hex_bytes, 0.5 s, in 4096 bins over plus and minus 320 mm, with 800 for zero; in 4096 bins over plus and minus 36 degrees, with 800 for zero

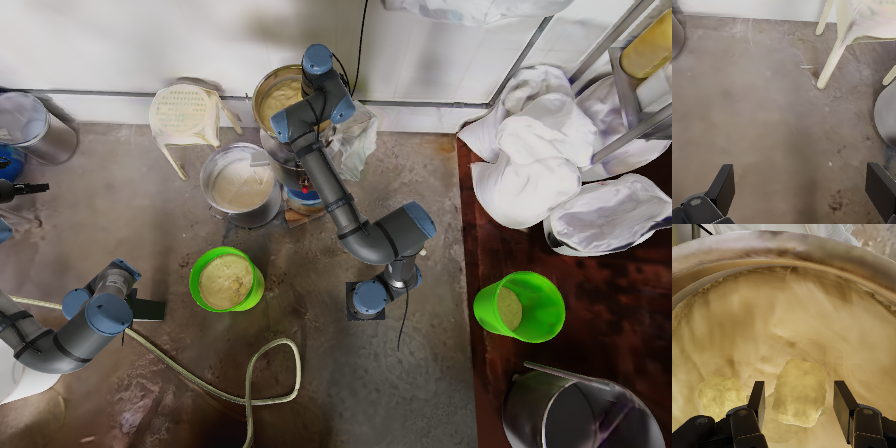R -78 1019 711, -11 97 20, 9 21 -97, 49. L -999 1076 445, -3 88 47, 100 0 5, 87. Camera 1772, 1 96 28, 100 -1 0

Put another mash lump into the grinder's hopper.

7BF7E16ED80E7F87DD72F800800800800800800000
